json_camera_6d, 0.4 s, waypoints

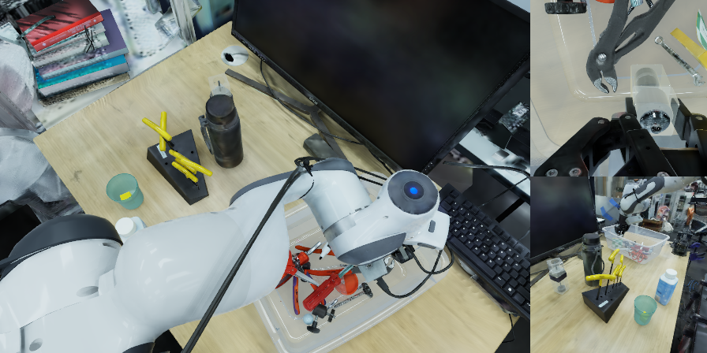R 277 146 799, 19 37 91, -40 -82 41, 38. Camera 854, 0 -45 -89
{"arm": {"position": [0.277, 0.146, 0.799], "rotation": [-0.897, 0.443, 0.012, -0.399, -0.819, 0.413], "gripper": 0.038}}

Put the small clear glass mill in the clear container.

{"arm": {"position": [0.278, 0.147, 0.798], "rotation": [-0.897, 0.443, 0.013, -0.398, -0.819, 0.413], "gripper": 0.054}}
